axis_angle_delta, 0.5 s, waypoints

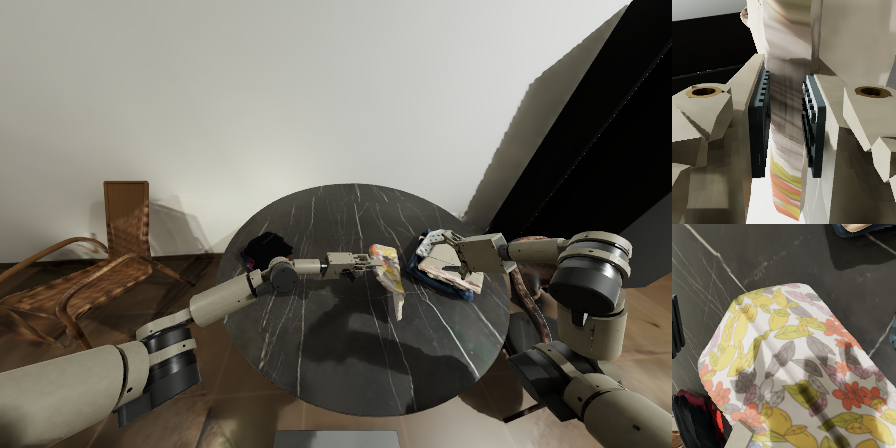R 567 -320 212, 62 29 -73, -62 -37 -69, 75. L 578 -135 155, 26 -92 -28, 4 31 -95, 11. Base. Camera 167 -1 650, 79 0 -62, 0 -100 0

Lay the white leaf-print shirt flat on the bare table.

right gripper: 7.6
left position: 0.2 1.9 -1.4; rotation: 0.73 -0.05 0.69 0.1; gripper: 0.0
base: 0.0 0.0 0.0
